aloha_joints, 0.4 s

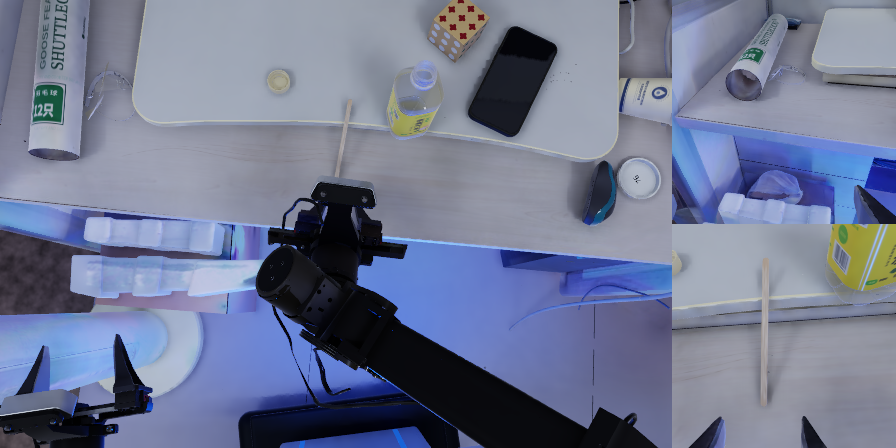R joints 50 111 74 -14 49 48, 397 -32 104, 81 -18 -55, -25 -97 -5, 36. L joints 4 4 2 -8 1 0, 244 307 135, 97 3 -23, 3 -100 1, 87. Camera 260 -8 804, 15 -2 -99, -12 -99 0
[0.074, 0.069, 0.043, -0.137, 0.018, 0.001, 1.00, 0.869, 1.932, 1.286, -0.247, 0.860, 0.839, 0.41]

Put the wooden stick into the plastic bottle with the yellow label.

[0.074, 0.069, 0.043, -0.137, 0.018, 0.001, 1.00, 0.850, 1.993, 1.372, -0.292, 0.859, 0.847, 0.40]
